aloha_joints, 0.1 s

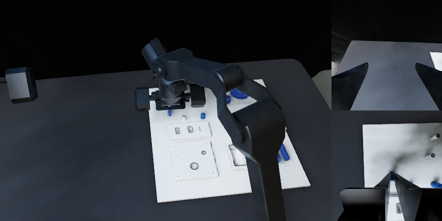R joints 20 121 91 -43 8 23, 447 -109 39, 33 -3 -94, -7 -100 0, 6. L joints 0 70 74 -44 0 0, 352 254 275, 76 1 -65, 2 -100 0, 86. Camera -117 -21 701, 64 -9 -76, -15 -99 -1
[0.008, 1.216, 1.284, -0.769, -0.007, -0.008, 1.00, 0.352, 2.107, 1.596, -0.755, 0.142, 0.406, 0.07]

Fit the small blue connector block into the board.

[0.008, 1.216, 1.284, -0.769, -0.007, -0.008, 1.00, 0.361, 2.043, 1.560, -0.795, 0.146, 0.407, 0.01]
